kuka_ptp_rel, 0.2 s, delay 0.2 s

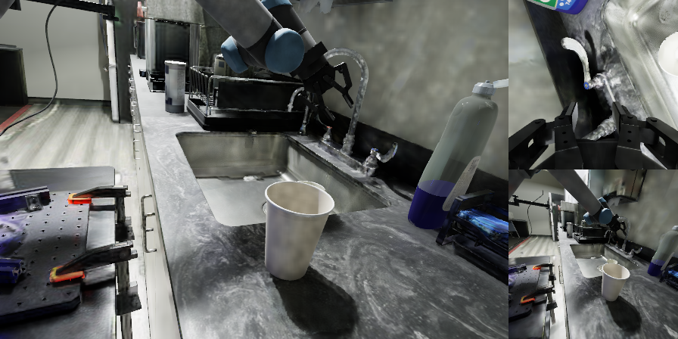R joints -178 -53 86 -162 -114 117, 805 59 157, 59 -39 -71, -59 39 -70, 42. Camera 297 -518 274, 42 82 -39, 91 -41 12

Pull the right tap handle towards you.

PTP_REL {A1 -1.72, A2 1.59, A3 -1.57, A4 0.68, A5 1.45, A6 -0.50}
GRIP(42.0)
